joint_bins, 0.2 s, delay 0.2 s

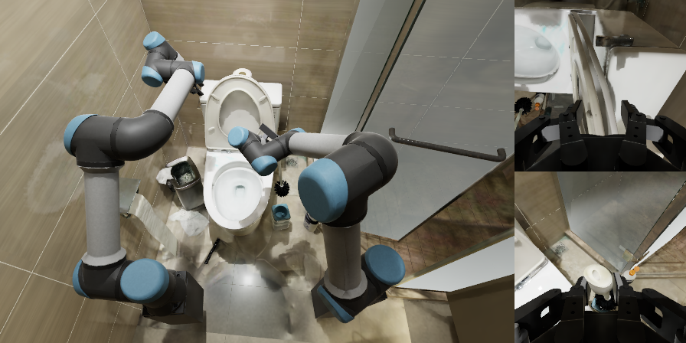R joints -151 -65 107 -131 -129 -277, 508 -91 708, 29 -56 -78, -82 -56 9, 25. L joints -190 -44 54 -113 -115 -100, 828 236 811, 12 -45 -88, 99 -1 14, 46. Camera -186 43 1641, 55 -4 -84, -6 -100 0

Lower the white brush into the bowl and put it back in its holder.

126 131 129 126 129 136 1 128 126 134 120 131 132 107
